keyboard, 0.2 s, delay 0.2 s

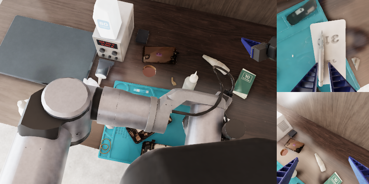R 309 534 342, -32 60 73, 93 5 37, 103. L 198 746 128, 27 95 14, 79 -14 -59, 23. Camera 777, 0 94 33, 100 0 0

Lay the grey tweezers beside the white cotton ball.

L> d1 f2 x1
